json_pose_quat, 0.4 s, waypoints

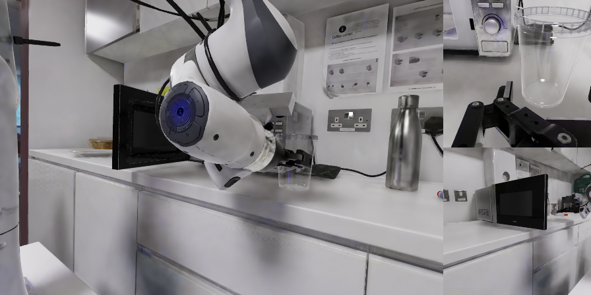R 468 -261 68, 97 3 -22, 3 -100 0, 88. Camera -36 -454 120, 80 59 -4, 59 -80 4
{"arm": {"position": [0.468, -0.261, 0.068], "rotation": [0.009, -0.782, -0.014, -0.623], "gripper": 0.088}}

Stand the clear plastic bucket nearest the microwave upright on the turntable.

{"arm": {"position": [0.470, -0.267, 0.054], "rotation": [0.011, -0.792, -0.013, -0.610]}}
